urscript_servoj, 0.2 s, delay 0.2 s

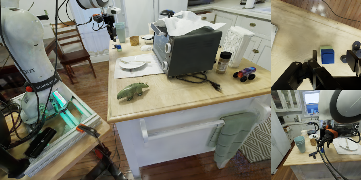R joints 17 19 3 -121 -2 141 41, 543 206 97, 1 2 -100, 30 95 2, 55. Camera -43 -640 396, 51 59 -62, 69 -71 -11
servoj([0.3009, 0.3320, 0.0534, -2.1087, -0.0391, 2.4595, 0.7100])
rq_move(95)

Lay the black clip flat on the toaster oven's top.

servoj([0.3522, 0.4806, 0.0536, -1.9043, -0.0598, 2.3833, 0.7580])
rq_move(96)
